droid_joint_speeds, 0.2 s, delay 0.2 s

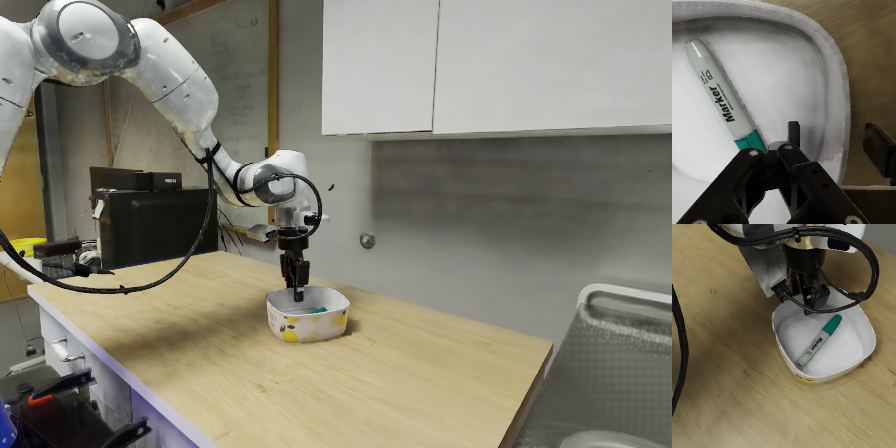R joints -10 20 1 -115 -8 134 21, 591 -105 48, -3 -8 -100, 41 91 -9, 48. Camera -37 -728 361, 77 62 -15, 63 -78 3

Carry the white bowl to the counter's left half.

[-0.01, 0.00, 0.01, 0.00, 0.00, 0.00, 0.00, 0.43]
